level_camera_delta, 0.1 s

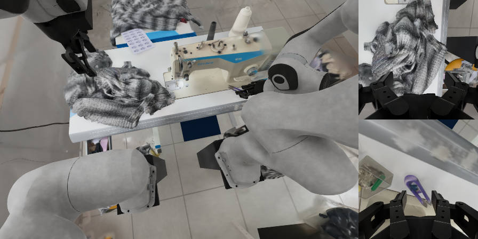R 332 638 380, -37 82 43, -77 -1 -64, 42. L -265 341 300, 0 100 3, 21 3 -98, 85. Camera 660, 0 95 32, 100 0 0

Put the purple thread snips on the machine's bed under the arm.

R500500500500500500460
